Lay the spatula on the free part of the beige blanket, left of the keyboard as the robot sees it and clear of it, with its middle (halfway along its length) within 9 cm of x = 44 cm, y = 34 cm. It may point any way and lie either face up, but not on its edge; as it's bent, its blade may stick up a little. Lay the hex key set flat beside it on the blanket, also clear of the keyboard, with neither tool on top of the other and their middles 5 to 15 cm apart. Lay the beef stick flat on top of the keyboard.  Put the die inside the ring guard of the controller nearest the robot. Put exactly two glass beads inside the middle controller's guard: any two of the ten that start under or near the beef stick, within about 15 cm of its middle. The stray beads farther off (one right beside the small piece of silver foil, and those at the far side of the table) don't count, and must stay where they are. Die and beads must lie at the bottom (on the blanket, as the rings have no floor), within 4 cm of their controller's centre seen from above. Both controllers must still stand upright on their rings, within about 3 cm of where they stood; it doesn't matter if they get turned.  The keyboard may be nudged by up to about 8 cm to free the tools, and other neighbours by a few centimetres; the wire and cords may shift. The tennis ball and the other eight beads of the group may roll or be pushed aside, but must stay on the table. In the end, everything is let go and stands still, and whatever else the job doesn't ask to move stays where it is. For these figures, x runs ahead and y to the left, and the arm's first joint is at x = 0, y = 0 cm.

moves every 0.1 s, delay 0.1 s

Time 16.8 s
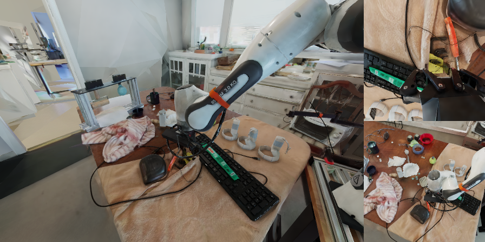C531 R506625371506600494422508562051e596492338

R498434469507502506490
R503441471506502504490
R510458484505502502490
R514472495505502501490
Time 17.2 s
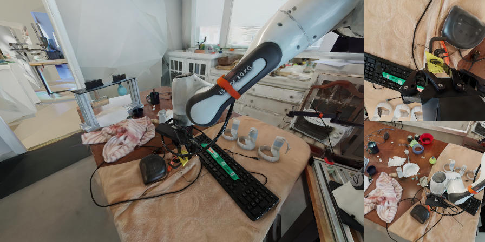C531 R502611360500600496421502562051e600486333

R515481503504503500490
R514484506504503500490
R512483506504503500490
R510482507504502500490
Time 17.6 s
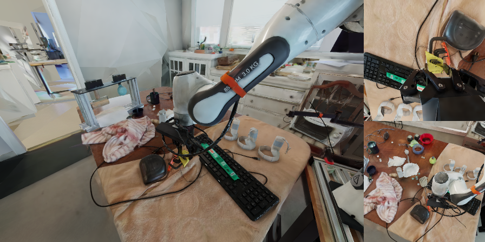C531 R504611360501600496422503562051e601484332

R508482506504502501490
R506484504503501501490
R504489502
R501495500
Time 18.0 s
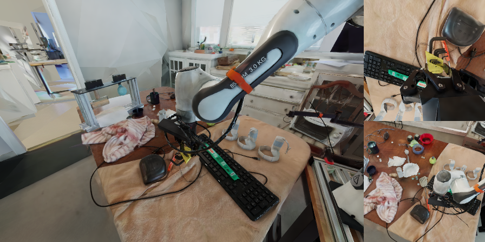C531 R506607361500600499423501563051e604481331

hold
R497503499
R497504500
R496503501
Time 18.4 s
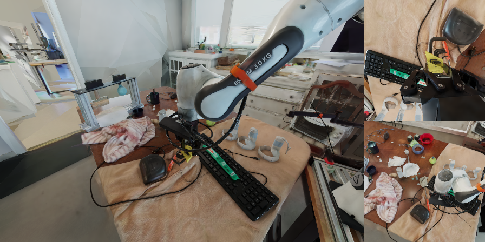C531 R507606361500600500423501563051e605480331

R496503501
R496503502
R496503501
R496503501
R496502501
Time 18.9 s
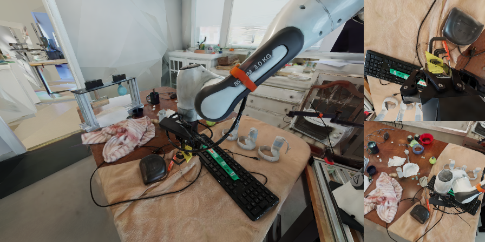C531 R506607361500600500423500563051e605481331

R497501501
R497500501
R498500501
hold
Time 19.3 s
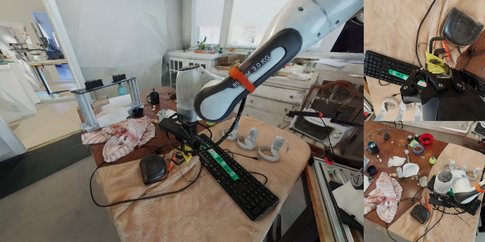C531 R506607361500600500423500563051e604481331

hold
hold
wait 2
R499501486500499500490
R497503472500497500490
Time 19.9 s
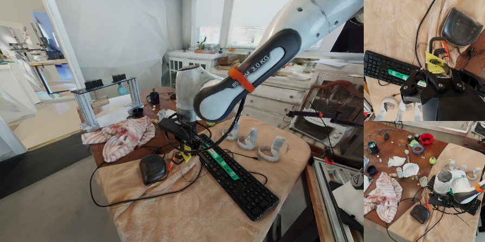C531 R505607361500600500423500563051e604481330

R494505446500495500490
R492508426500493500490
R492510412500492500490
R492511408500492500490
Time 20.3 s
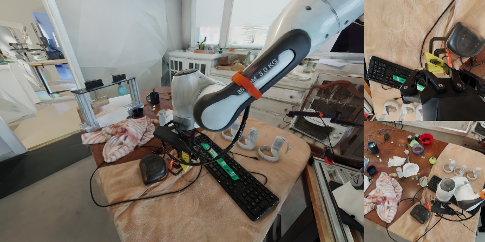C531 R502609343500600500418500558051e602482326

R494521414500493500490
R494530421500494500490
R496542442500497501490
R497549459
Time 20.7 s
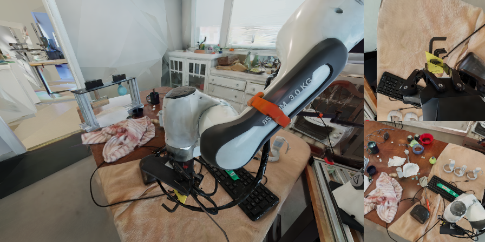C531 R500615317501600500414501551051e598484319

R498543479
R499533492
R497517499
R496505501
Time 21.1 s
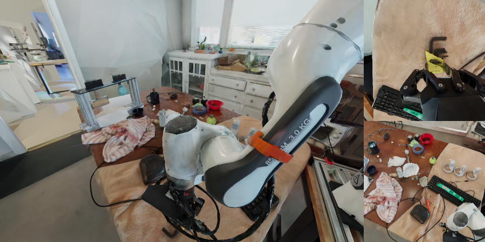C531 R500627311501600500414500551050e593489316

R497501501499500500514
R499502501499500500513
R500502501500500500513
R502502500500500500506
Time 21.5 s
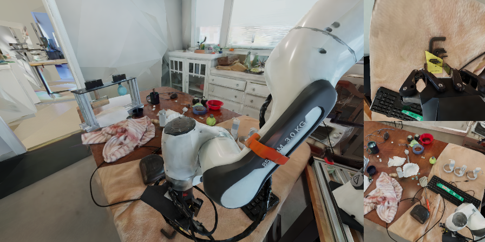C531 R499627312500600500414500551064e593490316

R503504499
R504504498
R504503498
R503503498
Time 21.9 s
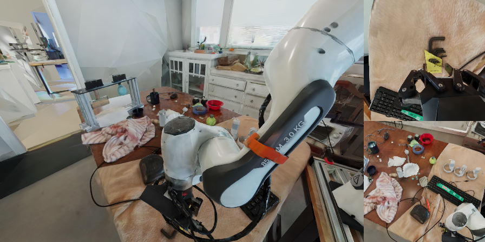C531 R499628312500600500414500551062e593490316

R502501499
R502500499
hold
R501485500
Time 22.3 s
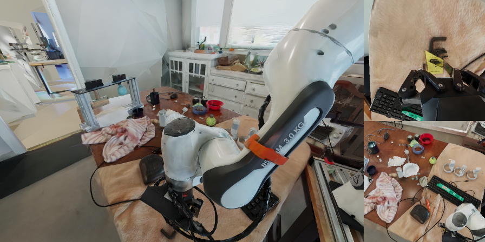C531 R499628311500600500414500551062e593489317

R501470500
R500447512500499500460
R502430523500498499460
R503438550500494498460
R502453571499490498469
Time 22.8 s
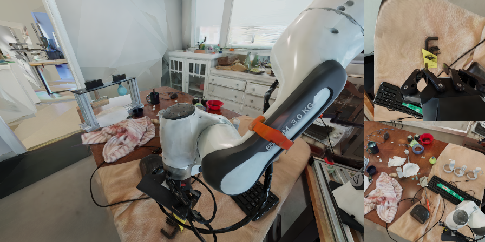C531 R497614317498600501414498551039e597485319

R501473586499488498479
R499486591498487497489
R497492590498487497500
R493493587498486497500
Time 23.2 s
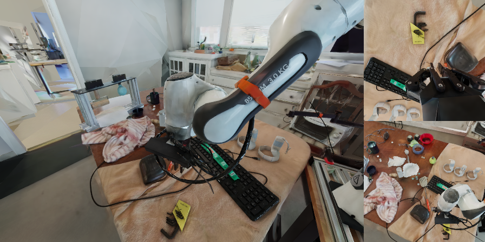C531 R497607346498600502410498543017e601483328

R490496584498487498500
R488500583498487498500
R488509567497490498500
R488516551497493498500
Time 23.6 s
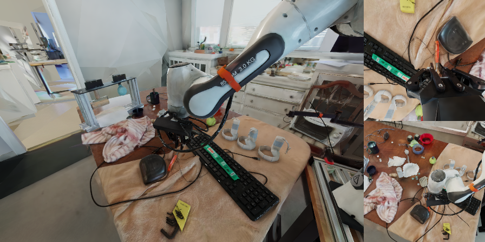C531 R496606373498600503406497534017e599487337

R489514526497495498500
R490509508497496498500
R491503498497496498500
R493498495497496498500
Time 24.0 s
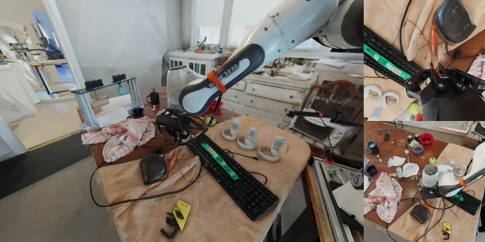C531 R494610381499600503405498532017e596492341

R495496495497497498500
R496497495497497498500
R497498496498498499500
R498500498
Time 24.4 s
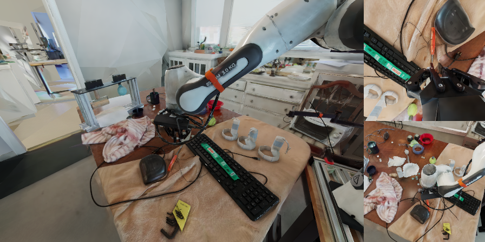C531 R493609379500600500405500530017e596493341

hold
hold
hold
hold
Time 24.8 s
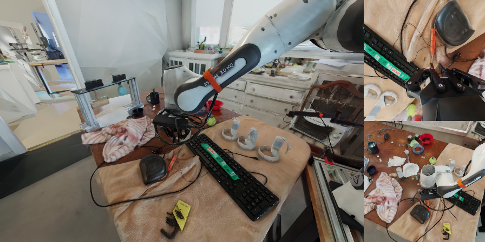C531 R493610379500600500404500529017e595494340

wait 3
R501511501
R502522502
R502536502
R500546503
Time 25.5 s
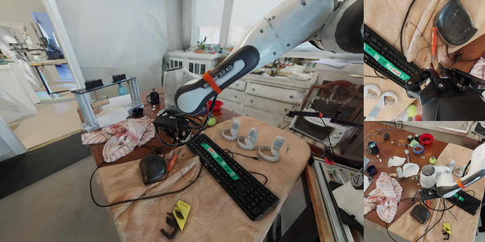C531 R494613380502600500405502530017e594495341

R498543503
R497536503
R495524503
R494515503
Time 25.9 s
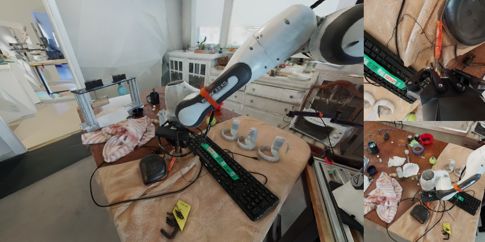C531 R495625380502600500405502530017e591500342

R495510502
R497511502
R498511501
R498511501
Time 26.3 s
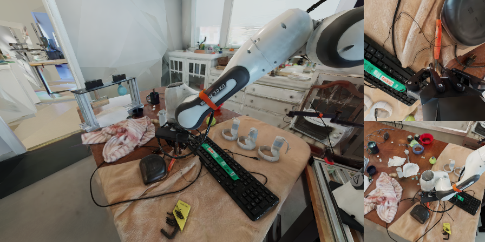C531 R494626380501600500405501530017e590501342

R499511501500500501491
R499511501500500501491
R499511501500500501485
R499509501500500501491
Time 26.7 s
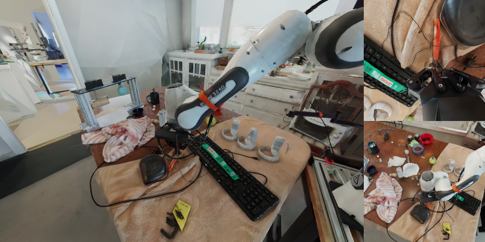C531 R494627380501600500405501530005e590502343

R500508501500500501494
R500507500500500501495
R501507500500500501495
R501507500500500501495
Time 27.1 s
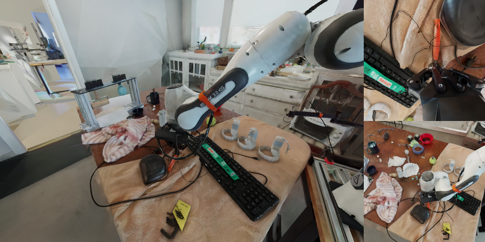C531 R493627380501600500405501530005e590502342

R501506500
R501506500
R501506500
R501506500
R501506500
R501506500
R501506500
R501506500
R501506500
R501506500
R501506500
R501506500
R501506500
R501506500
R501506500
R501506500
R501506500
R501499505502500500495
R500491510505500499495
R503484523508503498495
R505477534511506496495
R510474547511509496495
R513471553511511495495
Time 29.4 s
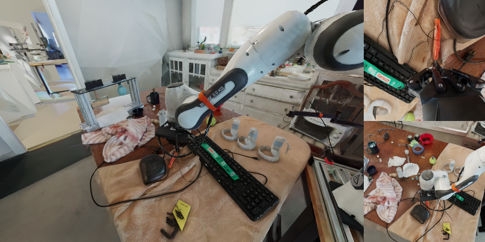C531 R494625388502600506406500533005e590502342

R515473551508510496495
R514475547507509498495
R507478528501506508495
R501479511495504516495
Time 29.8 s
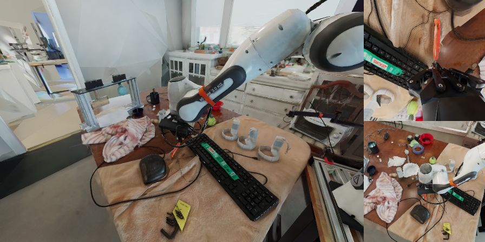C531 R498622402502599511408498540005e591501345

R496478494490501527495
R496475481486498534495
R496472470487496536495
R497470462490495535495
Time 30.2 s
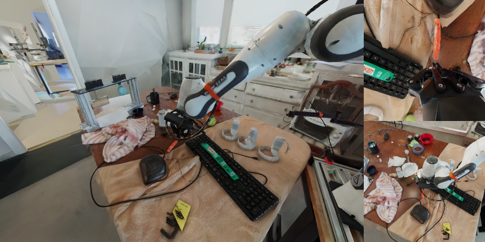C531 R493621401471596498413474543005e598499353

R492470450493495532495
R486472440495494529495
R479474435497494521495
R473478436497495514495
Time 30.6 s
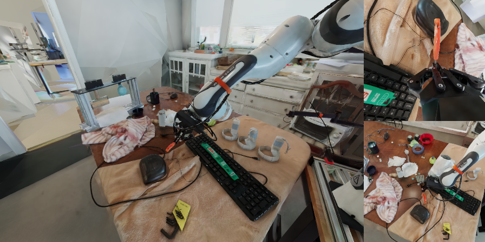C531 R489617387443582489423452542005e608497363

R469477438495494510495
R467473439493493508495
R473461445487490509495
R478451453482487510495
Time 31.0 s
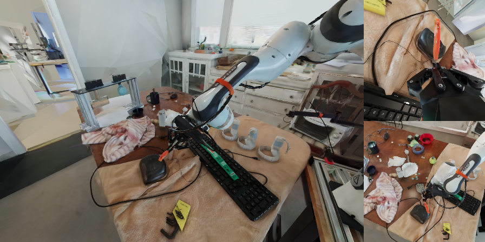C531 R481613368438576480424449541005e610499367

R481443455480487509495
R481439457481488508495
R480444457486491505495
R480451456491493503495
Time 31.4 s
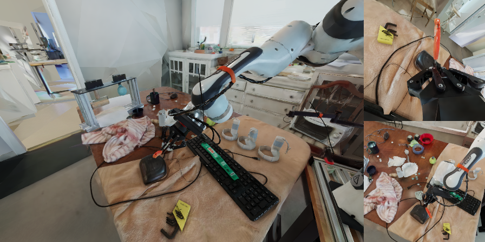C531 R476599354436565459423452543005e613499370

R486465466495495501495
R492475477497497500495
R497482488
R499483493
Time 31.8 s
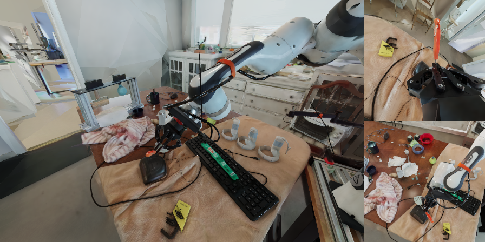C531 R473595349436563456423452542005e613499369

R499484494
R500484494
R500485495
R501488497
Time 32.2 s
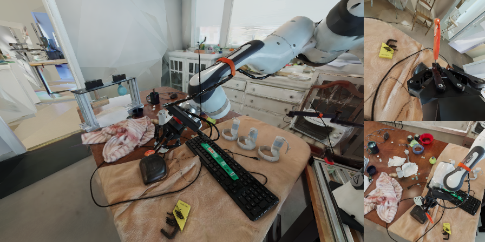C531 R472593348437563455423453542005e613498369

R502493498
R503498499
R503502500
R503504499
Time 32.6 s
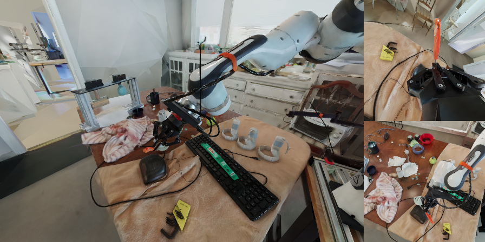C531 R472590347437563455422453542005e614496368

R503504499
R502503500
R501502502
R501501503
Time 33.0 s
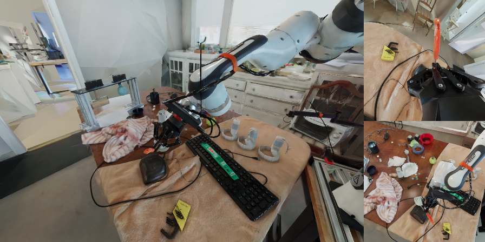C531 R473591347438563454422453542005e614496368

R500501503
hold
hold
hold
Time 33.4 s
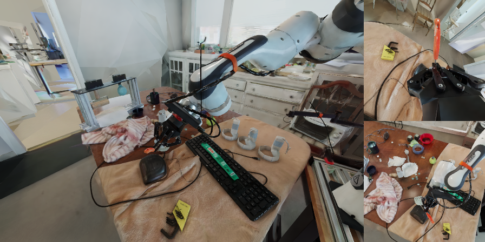C531 R473591347437563454422453542005e613496367

hold
R501503487504501496495
R503505475507503492495
R508508451514505484495
R512509436519506479495
R510501447518506483495
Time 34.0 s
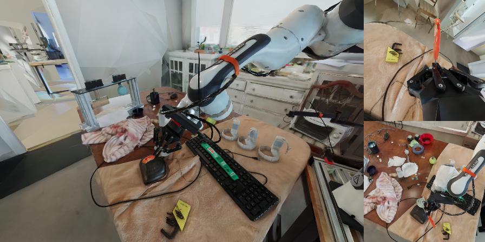C531 R475597333448576462416463540005e609490353

R518499449520506483495
R518498472515505488495
R529510469516504485495
R525511478512503488495
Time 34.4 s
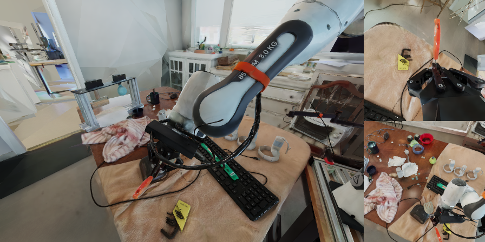C531 R478596321456587476414466538005e605482334

R537521467514501484495
R547527457516500480495
R557532448519500476495
R561533442521500476495
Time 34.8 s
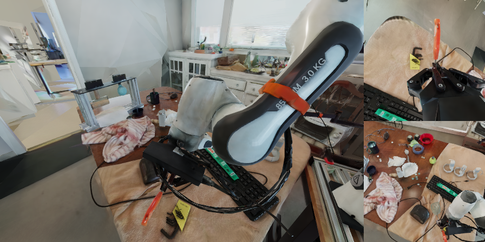C531 R490603310473596491409477534005e605479321

R558539445519500479495
R555546451517499482495
R542552467512499488495
R529557480507499493495
